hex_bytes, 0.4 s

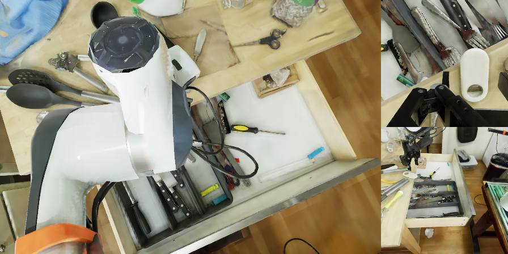R -71 548 127, -1 100 3, -99 -1 11, 65. Camera 622, 0 99 16, 100 0 0

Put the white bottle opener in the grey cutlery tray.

76A87B7EC82B811794423
